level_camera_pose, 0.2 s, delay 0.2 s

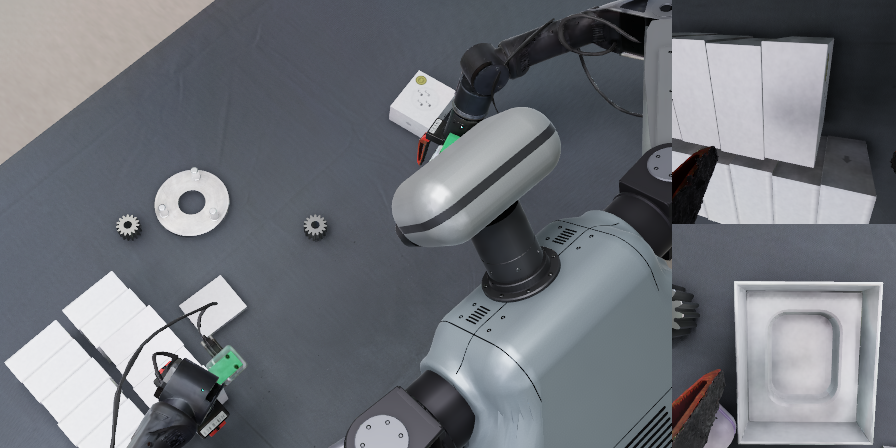R 201 1331 735, -17 94 -30, -88 0 48, 91. L -220 1243 296, -18 97 18, 68 25 -69, 91. Camera 1390, 0 90 43, 100 0 0
R550833434483594470412500548091 L445811324482597518568525431091

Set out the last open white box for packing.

R550836433483594470412500548092 L445811324482597518568526431091
